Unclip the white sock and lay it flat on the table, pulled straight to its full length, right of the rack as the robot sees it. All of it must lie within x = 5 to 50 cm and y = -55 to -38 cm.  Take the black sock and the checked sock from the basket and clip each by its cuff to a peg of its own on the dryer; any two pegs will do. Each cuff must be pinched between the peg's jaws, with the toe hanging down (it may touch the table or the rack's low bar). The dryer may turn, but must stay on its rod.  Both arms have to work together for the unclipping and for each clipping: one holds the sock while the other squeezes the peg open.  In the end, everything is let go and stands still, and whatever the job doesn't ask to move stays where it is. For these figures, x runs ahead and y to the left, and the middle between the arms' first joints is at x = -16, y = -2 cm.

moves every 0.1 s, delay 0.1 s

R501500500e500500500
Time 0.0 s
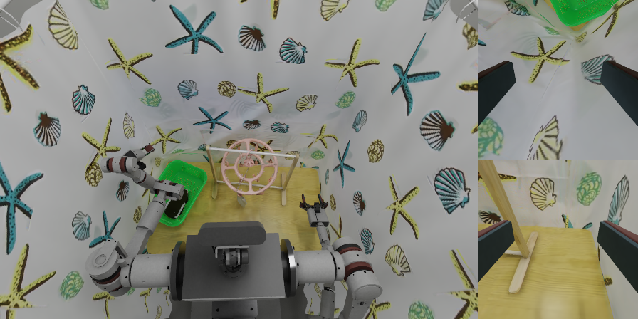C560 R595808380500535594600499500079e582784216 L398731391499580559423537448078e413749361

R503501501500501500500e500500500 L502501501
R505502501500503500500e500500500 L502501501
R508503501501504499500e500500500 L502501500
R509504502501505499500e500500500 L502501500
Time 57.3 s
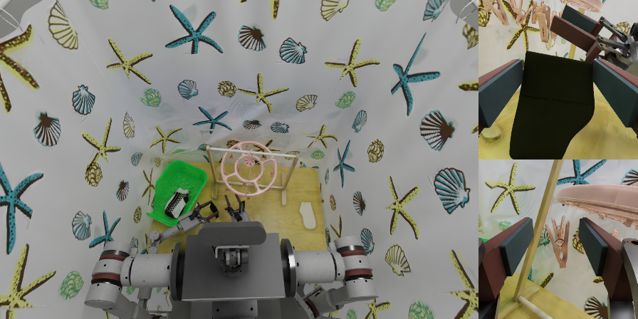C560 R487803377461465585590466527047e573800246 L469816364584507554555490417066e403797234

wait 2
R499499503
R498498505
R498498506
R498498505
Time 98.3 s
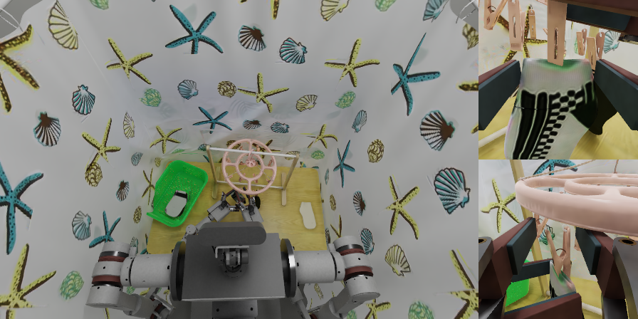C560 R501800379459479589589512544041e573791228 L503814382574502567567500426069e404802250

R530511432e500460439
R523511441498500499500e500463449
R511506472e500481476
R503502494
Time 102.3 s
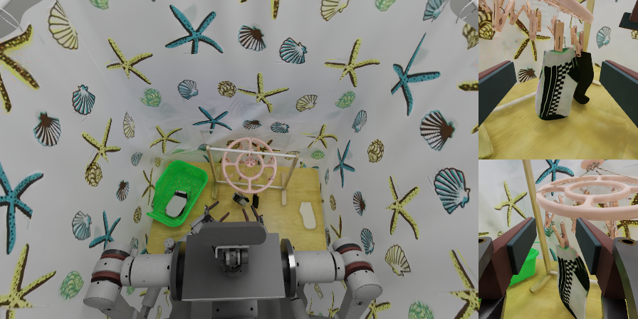C560 R510803358460480589589512543041e573781212 L482816365574502567567500426077e403794227

hold
hold
hold
hold
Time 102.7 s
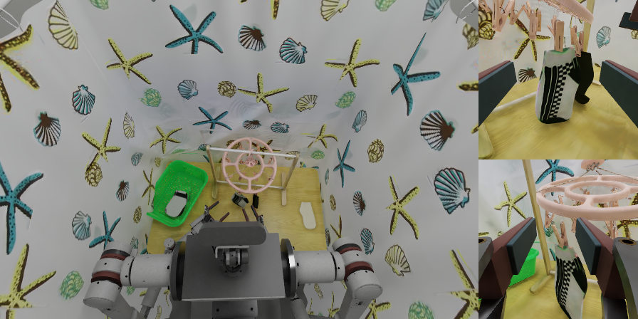C560 R510803358460480589589512543041e573781212 L482816365574502567567500426077e403794227

hold
hold
hold
hold
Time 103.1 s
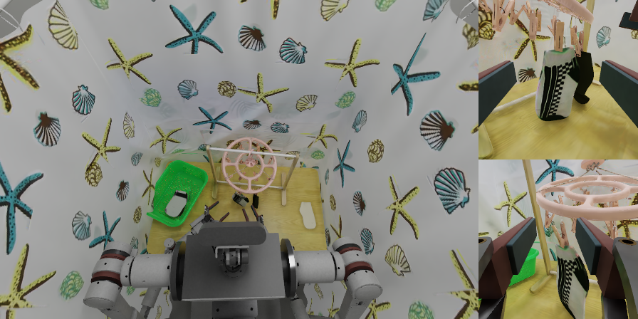C560 R510803358460480589589512543041e573781212 L482816365574502567567500426077e403794227

hold
hold
hold
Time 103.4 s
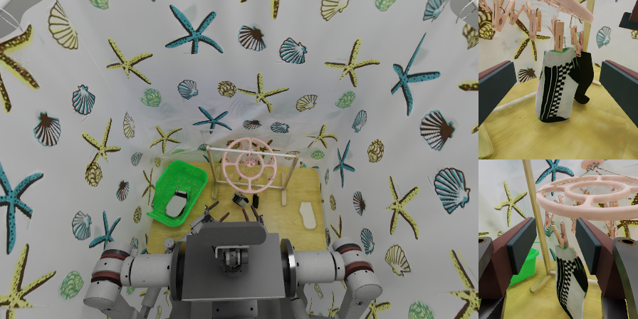C560 R510803358460480589589512543041e573781212 L482816365574502567567500426077e403794227

hold
hold
hold
hold
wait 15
done
